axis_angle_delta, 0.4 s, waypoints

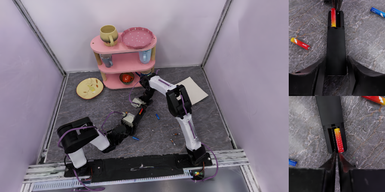R 347 -52 28, -37 40 -84, 69 72 3, 3. L 244 22 25, 79 -53 -32, -56 -83 0, 38. Camera -176 -25 925, 57 -3 -82, -7 -100 -1

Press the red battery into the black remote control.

right position: -0.1 0.2 2.2; rotation: 0.68 0.54 0.50 2.8; gripper: 0.3
left position: -0.1 0.1 -0.3; rotation: 0.77 0.57 -0.28 1.5; gripper: 0.0
